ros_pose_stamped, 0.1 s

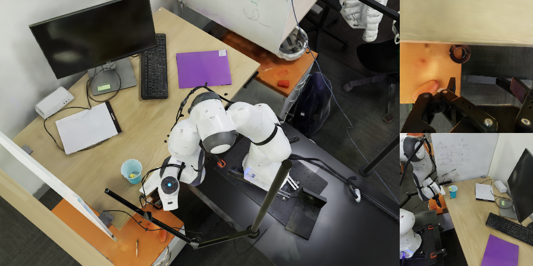R 248 376 -41, 23 -7 -97, 10 -99 10, 88. Camera -263 709 1733, 31 -34 -89, -75 -66 0
pose: {position: {x: 0.2475, y: 0.3757, z: -0.0407}, orientation: {x: 0.991, y: 0.055, z: 0.115, w: 0.044}}
gripper: {position: 0.0882}

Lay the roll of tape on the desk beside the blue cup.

pose: {position: {x: 0.2586, y: 0.3805, z: -0.0915}, orientation: {x: 0.984, y: 0.070, z: 0.161, w: 0.041}}
gripper: {position: 0.0880}
